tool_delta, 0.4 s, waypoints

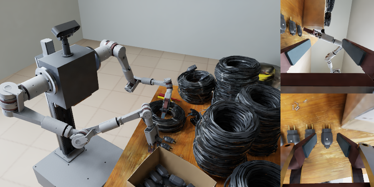R 99 1067 940, 22 96 -15, -52 -1 -85, 52. L 146 938 1150, -23 -7 -97, 12 -99 4, 78. Base. Camera 1133, 0 56 83, 100 0 0

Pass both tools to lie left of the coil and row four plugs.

R502502426501500499501 L500500500501499500499
